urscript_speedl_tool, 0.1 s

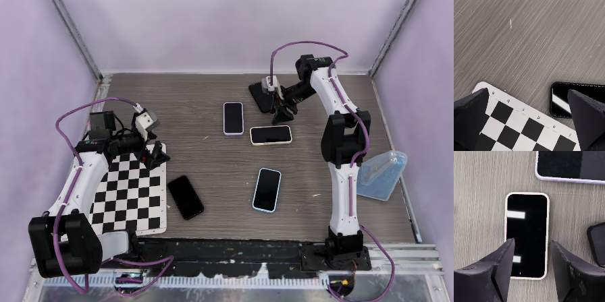R 140 845 623, -74 67 -7, -8 2 100, 43. L -224 790 475, 71 51 48, 56 -1 -83, 89. Camera 956, -2 87 50, 100 2 0

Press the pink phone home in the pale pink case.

speedl(in_tool([-0.008, -0.002, 0.011, 0.00, 0.00, 0.00]), a=5) # right
rq_move(128) # right
speedl(in_tool([0.000, 0.000, 0.000, 0.00, 0.00, 0.00]), a=5) # left
rq_move(0) # left
